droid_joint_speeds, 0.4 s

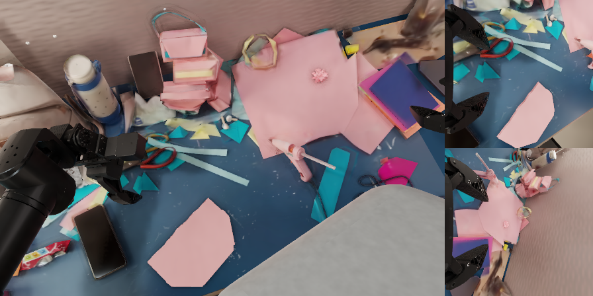R joints 3 -7 -47 -129 33 46 93, 377 -447 234, 75 30 -59, 38 -93 0, 92. L joints -46 43 -62 -79 -6 6 -73, 440 162 41, -15 -40 -91, -94 35 0, 92. Camera 151 58 873, 34 -11 -93, -31 -95 0

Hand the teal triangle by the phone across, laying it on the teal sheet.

[0.00, 0.00, 0.00, 0.00, 0.00, 0.00, 0.00, 0.00, 0.04, -0.01, -0.01, 0.01, -0.01, 0.04, 0.07, 0.49]
